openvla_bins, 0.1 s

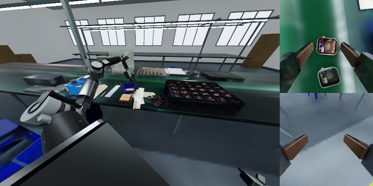R 757 572 547, 47 21 86, 78 36 -51, 74. L -73 -132 965, 41 82 39, -29 53 -80, 57. Base. Head 40 33. Camera 437, 0 -84 -54

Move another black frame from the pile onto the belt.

128 128 128 128 128 128 255 128 122 123 128 128 128 191 128 128 128 128 128
